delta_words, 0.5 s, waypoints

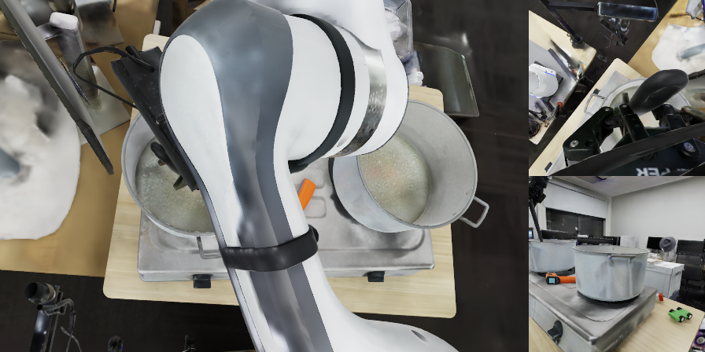R 3 517 143, -30 91 -29, -57 7 82, 34. Camera 983, 23 94 26, 97 -23 0

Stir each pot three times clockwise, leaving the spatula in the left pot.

R left 62 up 4 away 13 tipaway 1 cw 7 tipleft 7 close 34
